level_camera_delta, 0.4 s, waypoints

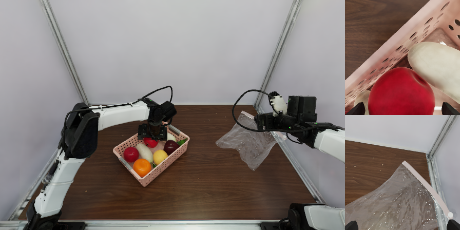R 402 444 535, 2 49 87, 99 -15 6, 95. L -101 589 553, -17 92 35, 98 15 9, 85. Camera 651, 0 63 78, 100 0 0

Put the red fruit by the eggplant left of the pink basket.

R500500500 L496524504497501498499
